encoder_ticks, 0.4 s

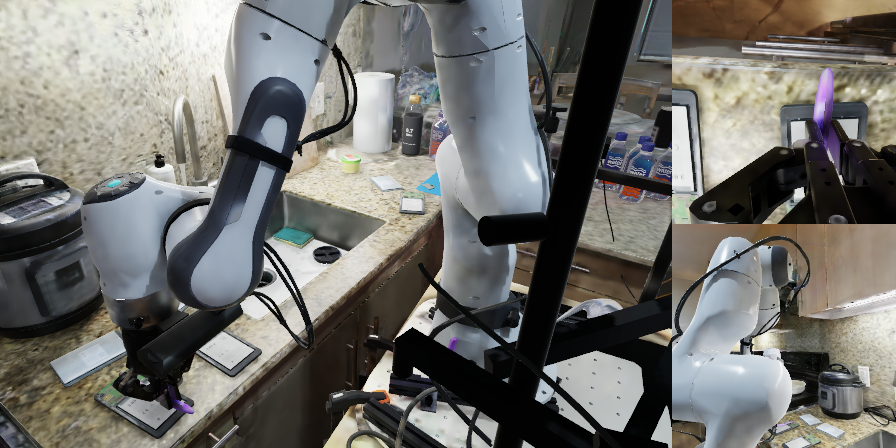R joints 38 15 7 -138 -7 152 54, 350 352 40, 1 -1 -100, 6 100 -1, 12. Camera -89 639 577, 42 -78 -47, -88 -48 0
2476,2213,2127,479,1966,3780,2668,12

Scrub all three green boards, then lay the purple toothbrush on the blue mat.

2492,2176,2118,478,1975,3757,2748,0
